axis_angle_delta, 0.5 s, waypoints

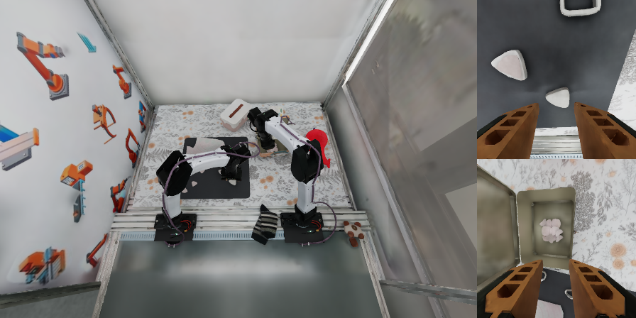R 369 -162 133, 21 -26 -94, -97 -14 -18, 34. L 206 32 38, -1 1 -100, -8 -100 -1, 48. Camera -177 -15 954, 48 1 -88, -1 -100 -2

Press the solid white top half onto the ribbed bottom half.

right position: 0.0 0.0 0.0; rotation: -0.12 0.99 0.03 0.1; gripper: 3.4
left position: 0.1 -0.2 -0.7; rotation: -0.02 -0.02 1.00 5.0; gripper: 4.9
